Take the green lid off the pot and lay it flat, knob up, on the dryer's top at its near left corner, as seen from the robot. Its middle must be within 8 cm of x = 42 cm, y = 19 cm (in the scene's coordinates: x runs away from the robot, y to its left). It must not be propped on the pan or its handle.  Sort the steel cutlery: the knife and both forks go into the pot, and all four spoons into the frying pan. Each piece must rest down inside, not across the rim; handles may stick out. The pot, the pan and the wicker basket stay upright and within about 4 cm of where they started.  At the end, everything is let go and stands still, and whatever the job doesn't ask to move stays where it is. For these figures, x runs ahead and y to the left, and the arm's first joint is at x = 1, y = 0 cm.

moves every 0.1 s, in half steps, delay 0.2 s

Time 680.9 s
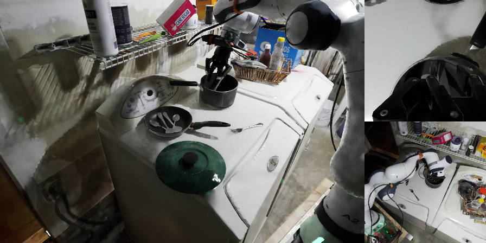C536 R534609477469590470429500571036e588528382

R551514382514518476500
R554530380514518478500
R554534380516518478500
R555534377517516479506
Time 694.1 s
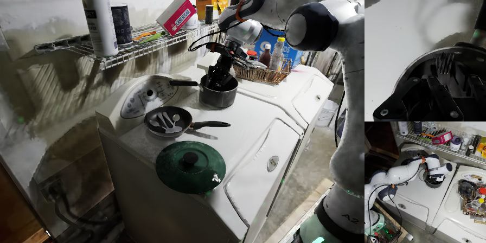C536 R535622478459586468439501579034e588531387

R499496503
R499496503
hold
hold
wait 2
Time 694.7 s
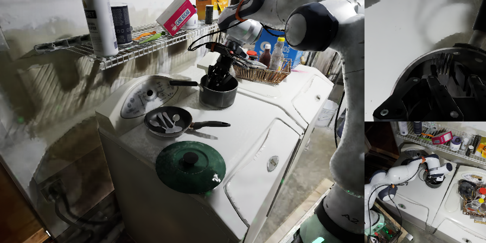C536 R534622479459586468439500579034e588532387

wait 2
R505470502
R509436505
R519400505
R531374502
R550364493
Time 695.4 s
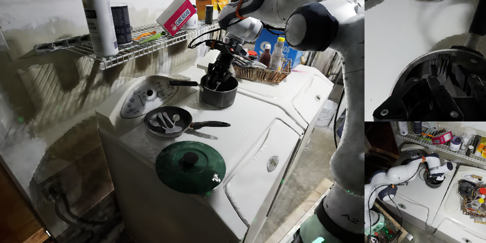C536 R534616480459585468438499579034e589531386

R563362485
R552404484
R537446484499502494500
R520484487499502494500
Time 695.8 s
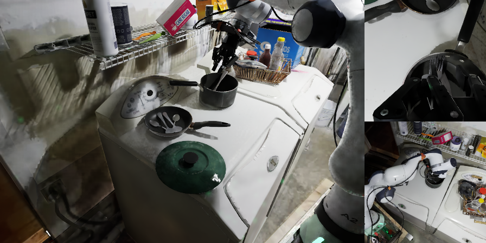C536 R540596480457585468438498579034e591529385

R512502488499502492500
R511506486497502493500
R510506487497502493500
R508504488
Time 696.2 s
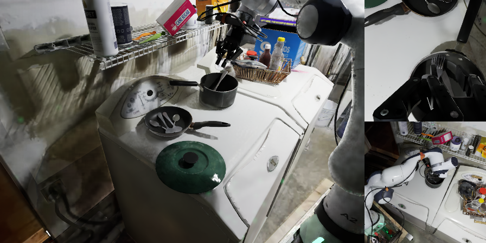C536 R542594480458585469439498579034e593527383

R504502489
R503498492
R502496495
R502494495
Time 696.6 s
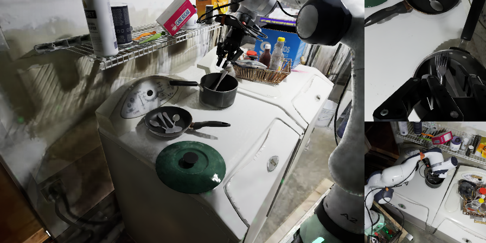C536 R542595479460586468439501579034e593527383

R503494497
R503496497
hold
hold
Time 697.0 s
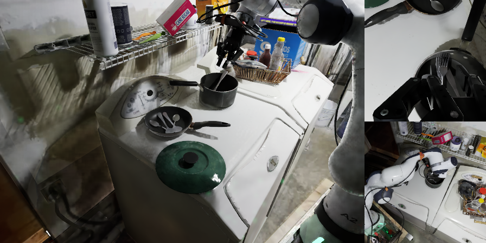C536 R543594478460586468439501579034e593526383

hold
hold
R499502503
R499500503
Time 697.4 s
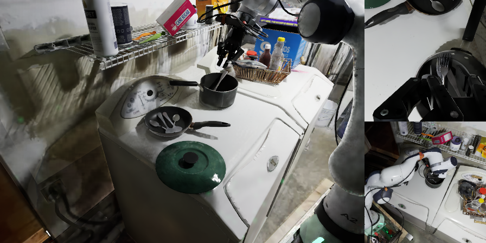C536 R543594478460586468439501579034e593526382

R500500504
R500500504
R500500504
R497500503
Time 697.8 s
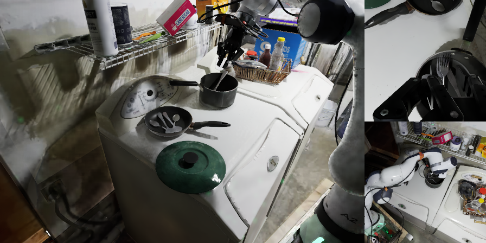C536 R543594478460586468439501579034e593526382

R497500503
R497500503
R500500504
R500500504
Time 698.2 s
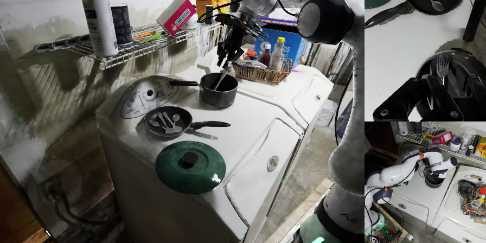C536 R543594478460586468439501579034e593526382

R500500504
R500500504
R500500504
R500500504
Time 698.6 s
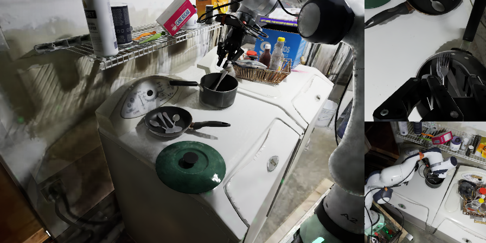C536 R543594478460586468439501579034e593526382

done
